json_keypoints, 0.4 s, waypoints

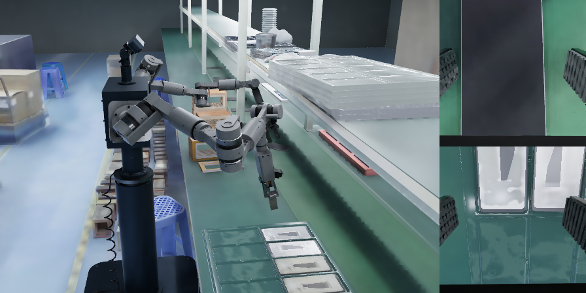R 437 -407 141, 19 0 -98, 0 -100 0, 79. L 686 505 37, 32 -32 -89, -67 -74 3, 80. Camera 87 -1704 829, 13 93 -34, 99 -13 0
{"right": {"points": [413.9, -406.7, 258.8, 436.8, -357.1, 141.0, 437.0, -456.5, 141.1]}, "left": {"points": [648.1, 543.4, 144.1, 652.9, 467.8, 38.6, 719.4, 542.0, 35.6]}}

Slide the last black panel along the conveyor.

{"right": {"points": [414.0, -406.7, 258.8, 437.0, -356.8, 141.0, 437.1, -457.0, 141.2]}, "left": {"points": [656.2, 537.8, 141.5, 658.3, 464.2, 34.2, 724.7, 539.7, 30.9]}}
